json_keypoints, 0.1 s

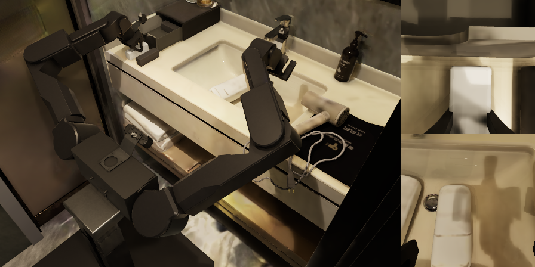R 689 -153 126, 66 4 -75, 6 -100 0, 99. L 561 424 27, 44 1 -90, 0 -100 -1, 23. Base. Camera -162 -591 760, 52 47 -71, 68 -74 0
{"right": {"points": [610.0, -158.2, 215.9, 685.7, -93.6, 126.2, 693.2, -212.2, 125.9]}, "left": {"points": [508.0, 423.4, 135.0, 560.8, 402.5, 27.1, 560.9, 446.0, 27.5]}, "base": [0.0, 0.0, 0.000]}

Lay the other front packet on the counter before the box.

{"right": {"points": [610.0, -158.2, 215.9, 685.6, -93.2, 126.2, 693.3, -212.5, 125.9]}, "left": {"points": [508.0, 423.3, 134.9, 560.8, 404.1, 27.0, 560.9, 444.3, 27.4]}}
